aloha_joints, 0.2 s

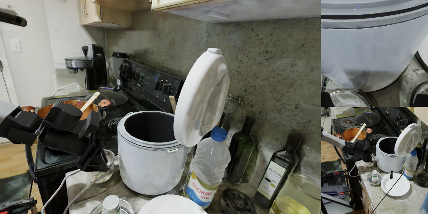R joints -15 102 64 7 0 0, 474 -124 42, 82 -22 -53, -25 -97 1, 34. Camera 371 -536 433, 55 74 -38, 82 -56 10
[-0.254, 1.786, 1.115, 0.118, 0.005, -0.003, 0.46]

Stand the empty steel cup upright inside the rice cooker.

[-0.252, 1.813, 1.086, 0.153, 0.008, -0.005, 0.46]
